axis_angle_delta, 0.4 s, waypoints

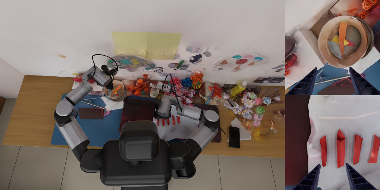R 279 -177 62, 0 1 -100, 0 -100 -1, 49. L 519 215 190, 26 0 -97, -68 -71 -18, 62. Camera 7 -46 1308, 35 1 -94, -3 -100 -2

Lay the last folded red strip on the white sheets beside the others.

right position: 0.4 -3.1 5.2; rotation: 0.30 -0.84 0.44 0.4; gripper: 5.2
left position: 0.0 0.0 0.0; rotation: 0.07 -0.97 -0.25 0.1; gripper: 6.2
